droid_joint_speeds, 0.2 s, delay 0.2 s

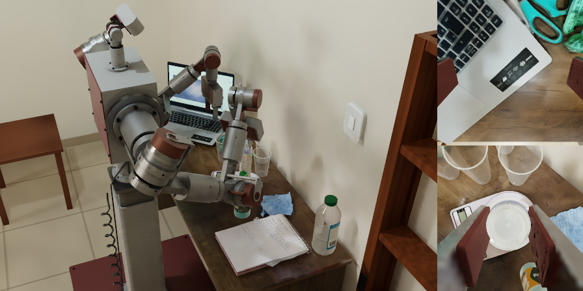R joints 146 -104 -122 -85 24 112 8, 458 21 229, 32 27 -91, 65 -76 0, 26. L joints -115 -88 104 -107 -11 132 -19, 468 424 140, -2 0 -100, 0 -100 0, 84. Camera -251 -1454 1335, 31 77 -56, 93 -37 0

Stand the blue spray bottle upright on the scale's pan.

[0.00, 0.00, -0.01, 0.02, 0.00, -0.03, -0.01, 0.74, 0.00, 0.00, 0.00, 0.00, 0.00, 0.00, 0.00, 0.00]
